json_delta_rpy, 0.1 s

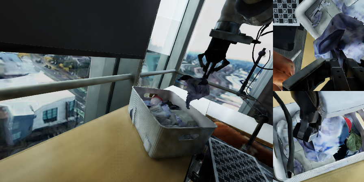R 488 -112 339, -3 3 -100, 95 31 -1, 9. Camera 376 561 408, 53 -77 -35, -74 -62 25

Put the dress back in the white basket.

{"arm": {"position": {"x": -0.5, "y": 6.2, "z": -22.9}, "rotation": {"roll": 0.0, "pitch": -0.3, "yaw": 0.0}, "grip": 0.00}}
